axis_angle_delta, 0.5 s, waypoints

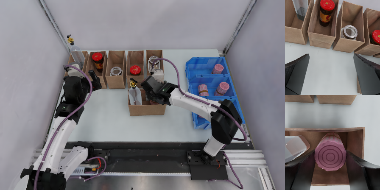R 306 -43 143, 68 3 -73, 4 -100 0, 56. L 321 290 262, 95 7 -31, 13 -97 20, 88. Camera -170 7 951, 51 2 -86, 1 -100 -2

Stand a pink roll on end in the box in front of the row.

right position: 0.0 0.0 -2.4; rotation: -0.69 -0.55 -0.47 1.0; gripper: 6.9
left position: 0.0 0.0 0.0
